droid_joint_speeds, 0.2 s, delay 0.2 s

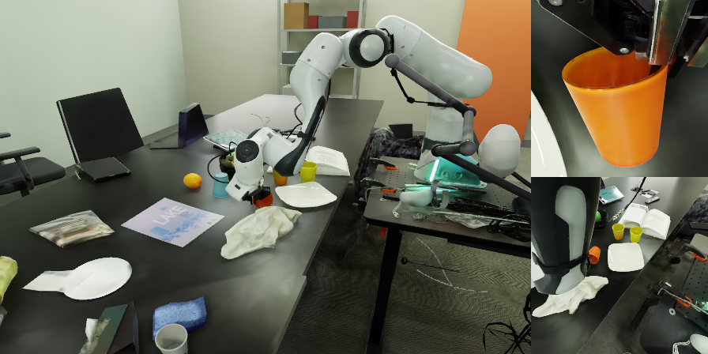R joints 27 60 6 -87 -57 124 -44, 602 222 40, 24 -59 -77, 91 42 -3, 6. Camera 98 1264 614, 37 -85 -38, -92 -39 -1

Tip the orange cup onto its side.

[-0.01, 0.01, 0.01, 0.01, -0.02, -0.01, 0.01, 1.00]
